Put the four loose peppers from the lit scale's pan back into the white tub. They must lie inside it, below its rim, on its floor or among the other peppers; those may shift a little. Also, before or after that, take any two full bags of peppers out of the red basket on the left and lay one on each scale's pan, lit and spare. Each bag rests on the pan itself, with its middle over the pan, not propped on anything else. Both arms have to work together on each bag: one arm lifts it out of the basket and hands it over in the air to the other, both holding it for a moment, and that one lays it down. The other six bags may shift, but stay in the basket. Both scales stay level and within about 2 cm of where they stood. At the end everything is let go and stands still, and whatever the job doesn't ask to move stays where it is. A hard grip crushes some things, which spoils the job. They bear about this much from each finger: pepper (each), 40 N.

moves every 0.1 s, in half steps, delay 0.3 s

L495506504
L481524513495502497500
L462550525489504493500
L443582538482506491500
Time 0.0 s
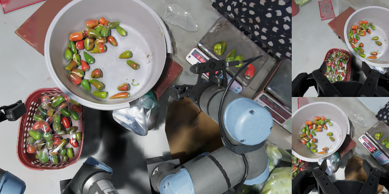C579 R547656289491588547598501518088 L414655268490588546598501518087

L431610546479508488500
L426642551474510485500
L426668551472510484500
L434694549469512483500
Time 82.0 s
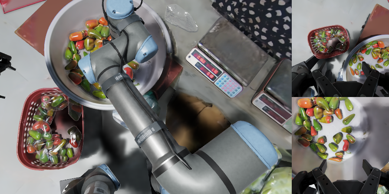C579 R494707334500600500597500524088 L405671288499600502525499597088

L444666521490526509500
L450676508489528510500
L459682497487530511500
L468682485486530509500
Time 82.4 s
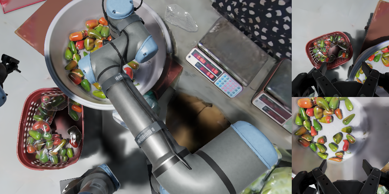C579 R494707334500600500597500524088 L395697293493600498539504592088

L478680471486530509500
L487670460486530509500
L495660447486528509500
L503646440485528507500
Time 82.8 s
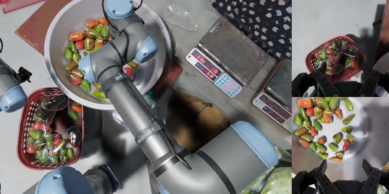C579 R494707334500600499597500524088 L387730293486599492555514583088

L510632434485526507500
L514614432487524506500
L517596431487522506500
L521580434489520504500
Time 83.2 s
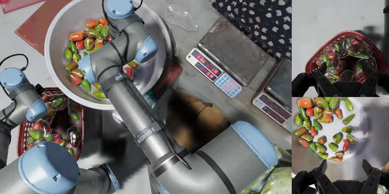C579 R494707334500600499597500524088 L386759283479597487568524570088

L518564439489518504500
L517548450490514503500
L513532462492510502500
L510520478496506501500
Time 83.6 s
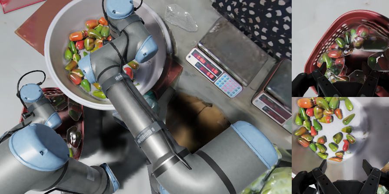C579 R494707334500600499597500524088 L389776271473595483575532557088

L503510491
L501504497
hold
hold
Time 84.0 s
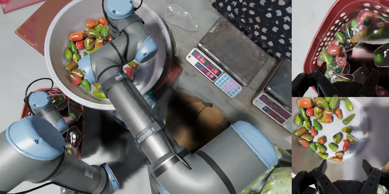C579 R494707334500600499597500524088 L392782265471594481578535552088

hold
L496508495500500500475
L493514492500500500475
L491518490499500498476
L491518492499500498493
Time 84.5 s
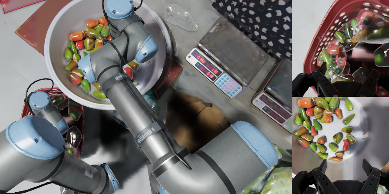C579 R494707334500600499597500524088 L392782265471594481578535551087

L491520492
L489520493
L491522492
L492524494
